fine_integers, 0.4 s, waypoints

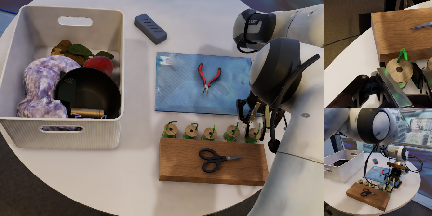R 462 -164 31, -80 12 -59, 15 99 0, 39. Camera -26 190 847, 56 -9 -83, 3 -99 13
46232,-16425,3106,-1681,-21913,-809,3851

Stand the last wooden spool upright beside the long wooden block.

46032,-16430,3106,-1669,-21922,-876,0
